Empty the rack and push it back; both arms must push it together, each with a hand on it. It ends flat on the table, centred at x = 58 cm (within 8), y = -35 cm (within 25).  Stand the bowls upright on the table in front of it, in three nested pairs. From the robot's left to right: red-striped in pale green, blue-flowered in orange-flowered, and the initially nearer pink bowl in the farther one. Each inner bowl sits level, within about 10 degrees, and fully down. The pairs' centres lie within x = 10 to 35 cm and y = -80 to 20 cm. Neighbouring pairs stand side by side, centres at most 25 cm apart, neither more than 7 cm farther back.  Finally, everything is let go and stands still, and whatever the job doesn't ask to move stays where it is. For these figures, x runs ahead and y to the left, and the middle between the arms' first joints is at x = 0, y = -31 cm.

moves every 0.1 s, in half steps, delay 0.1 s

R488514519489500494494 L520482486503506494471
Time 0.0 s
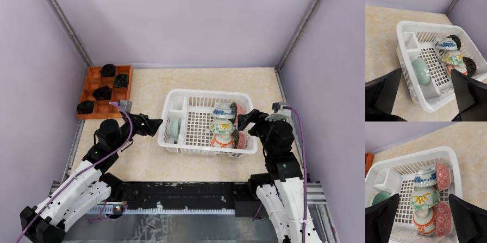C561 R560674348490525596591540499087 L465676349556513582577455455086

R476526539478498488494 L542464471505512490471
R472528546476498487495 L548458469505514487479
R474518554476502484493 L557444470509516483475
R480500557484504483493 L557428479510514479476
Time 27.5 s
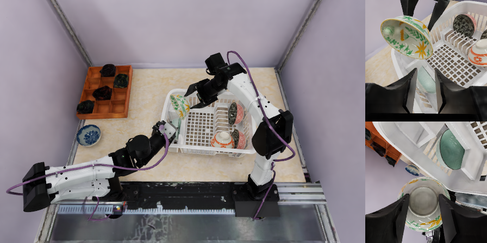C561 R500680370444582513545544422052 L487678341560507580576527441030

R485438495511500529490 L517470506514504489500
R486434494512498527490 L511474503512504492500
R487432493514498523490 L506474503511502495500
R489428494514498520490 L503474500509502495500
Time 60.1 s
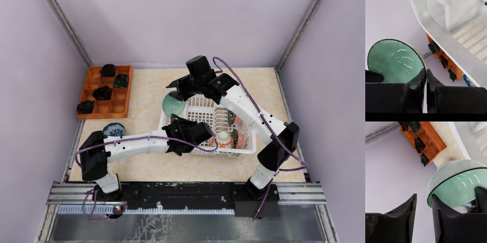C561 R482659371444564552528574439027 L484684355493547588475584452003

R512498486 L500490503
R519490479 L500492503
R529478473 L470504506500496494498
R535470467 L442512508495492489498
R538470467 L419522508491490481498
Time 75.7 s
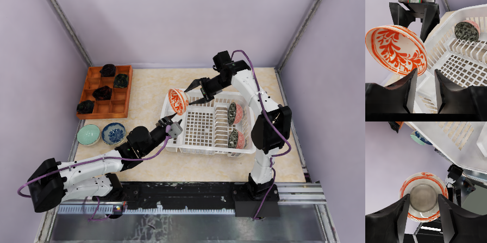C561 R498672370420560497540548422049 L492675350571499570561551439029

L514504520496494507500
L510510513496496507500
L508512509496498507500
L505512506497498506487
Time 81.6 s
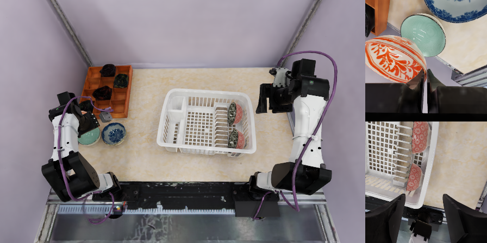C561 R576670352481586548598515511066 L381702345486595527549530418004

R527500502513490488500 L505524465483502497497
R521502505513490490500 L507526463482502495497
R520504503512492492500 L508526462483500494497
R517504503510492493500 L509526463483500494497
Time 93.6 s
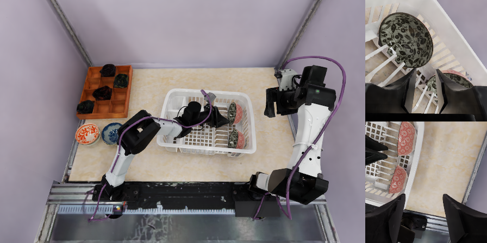C561 R582670352485582555598505519066 L547710365593514534535435432033

hold
L499506501
L499506501
L499504501
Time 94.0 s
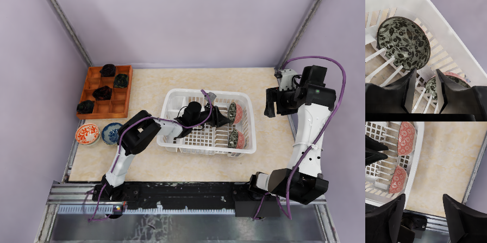C561 R582670352485582555598505519066 L547710365593513535535435432033

hold
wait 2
L528500509
L556500519
L556502516
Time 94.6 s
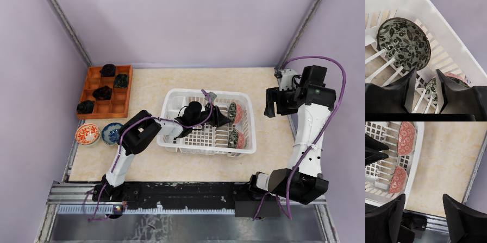C561 R582670352485582555598505519066 L550708368593511535534436431033

L545514504496498504500
L530524499496498507500
L524520505496498507500
L521516508496498504500
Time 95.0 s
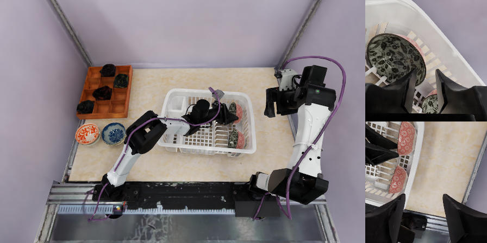C561 R582670352485582555598505519066 L558708369593510535533436431033

L513514502496498504500
L508514500496500504500
L504514496497500506484
L504512496497500506484
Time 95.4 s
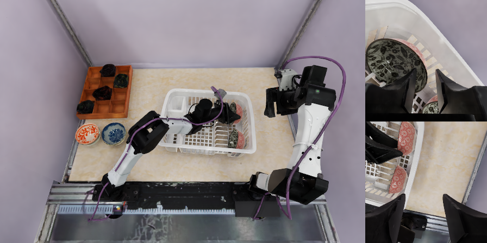C561 R582670352485582555598505519066 L559709370593511536534436432029

L500512494496500504488
L502510493
L502508493
L500510494
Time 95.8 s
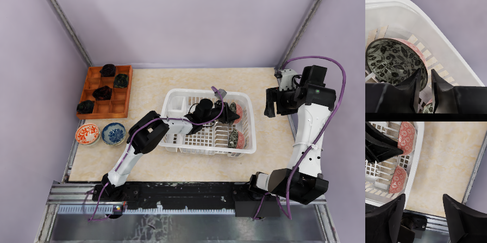C561 R582670352485582555598505519066 L559709370592512536535435432017

L502508496498502504483
L500506497500500503483
L500504500499500501491
L499508499
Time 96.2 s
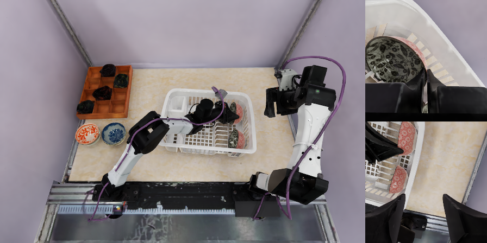C561 R582670352485582555598505519066 L560709369592512536535435433004

L499508499
L499506499
L497494497
L497480497
L493444487
L492408477
L474370472510500513497
L458334473522498523497
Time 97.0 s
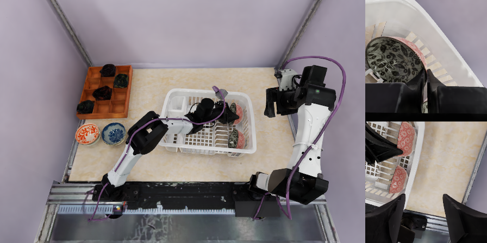C561 R582670352485582555598505519066 L559708367592519535539434435004

L459342489527498513497
L432340495535496517497
L410354498539496521497
L396378491539498527497
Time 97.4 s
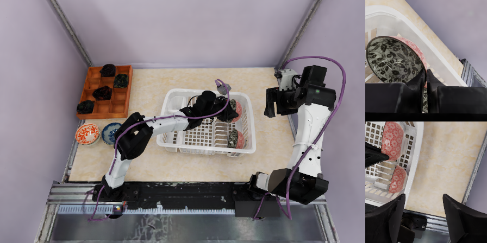C561 R582670352485582555598505519066 L553693363589529536546446430004

L391388487538500525497
L393404483536500524497
L420436494528500518497
L417456496525500520497
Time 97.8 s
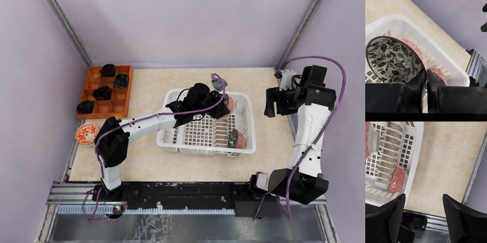C561 R582670352485582555598505519066 L540679359585535539551462423004

L412462495525502520497
L397456490525502523497
L415446492525502515497
L417434491528504512497
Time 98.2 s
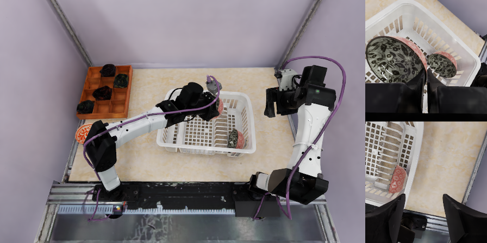C561 R582670352485582555598505519066 L528680356579546540555474421004

L415440489529506514497
L401454486528508521497
L418462492522506515497
L415464492522506515497
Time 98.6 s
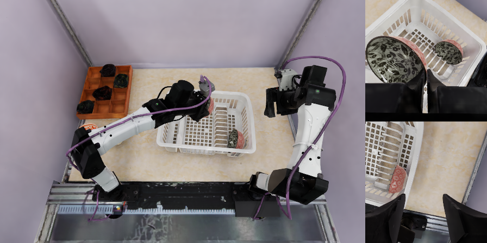C561 R582670352485582555598505519066 L517675354576550541554485417004

L414468488522508518497
L401474483522510523497
L421472487521508516497
L418474486522510518497
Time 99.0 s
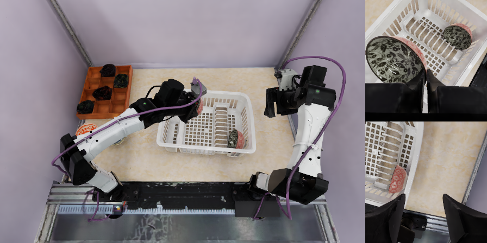C561 R582670352485582555598505519066 L506673351571557541552496415004

L414482485521512519497
L403488482521514525497
L421488487518510519497
L423488482516514517497
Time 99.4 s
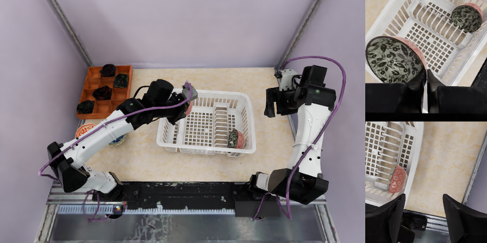C561 R582670352485582555598505519066 L494672348566562541548506413004

L420494482518516519497
L406502479516518523497
L426498482514516517497
L428498477514520517497
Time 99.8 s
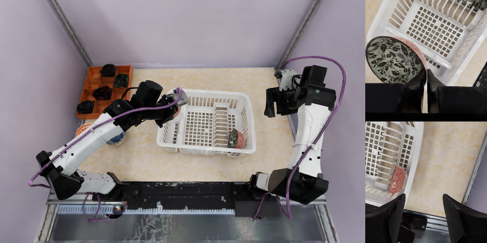C561 R582670352485582555598505519066 L482673346560568541543516411004

L430504475514522517497
L416512472512524522497
L434510477509520516497
L436512476509522516497
